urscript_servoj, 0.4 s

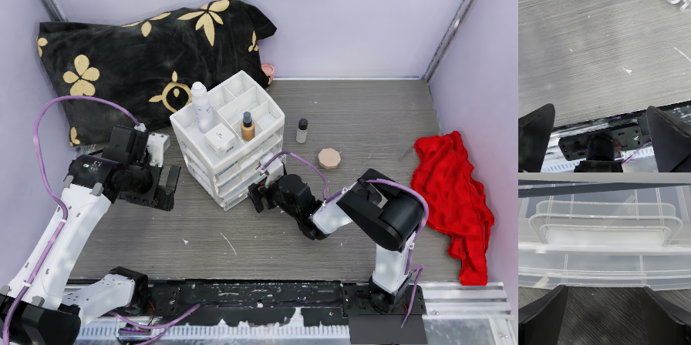R joints 46 106 32 53 5 1, 311 -1 37, 71 61 -36, 65 -76 0, 69. L joints -17 62 65 -68 -1 -1, 200 248 192, 40 -11 -91, -26 -97 0, 87. Camera -174 -10 966, 49 1 -87, -1 -100 -1
servoj([0.8024, 1.8527, 0.5641, 0.9206, 0.0958, 0.0204]) # right
rq_move(56) # right
servoj([-0.2897, 1.0807, 1.1287, -1.1862, -0.0237, -0.0256]) # left
rq_move(2) # left

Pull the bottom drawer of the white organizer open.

servoj([0.8250, 1.7392, 0.4104, 0.9878, 0.1254, 0.0302]) # right
rq_move(26) # right
rq_move(0) # left
